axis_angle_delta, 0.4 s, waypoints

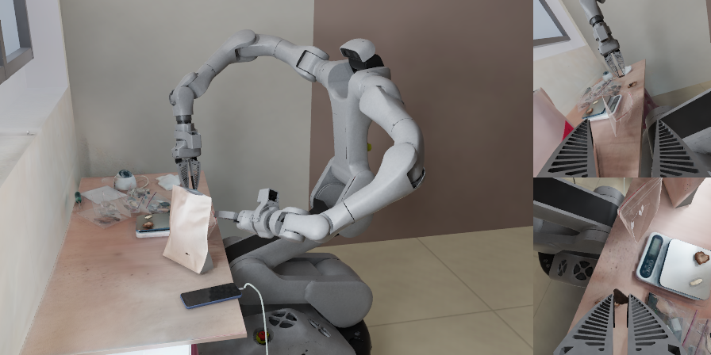R 239 -259 95, 1 27 -96, 98 18 6, 22. L 196 106 118, 22 -92 -32, -89 -5 -46, 103. Base. Camera 664 1619 834, -34 -88 -34, -93 36 0

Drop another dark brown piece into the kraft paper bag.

right position: 2.7 13.2 6.7; rotation: 0.87 -0.07 -0.49 22.8; gripper: 1.8
left position: 0.0 0.0 0.0; gripper: 10.4
base: 0.0 0.0 0.0
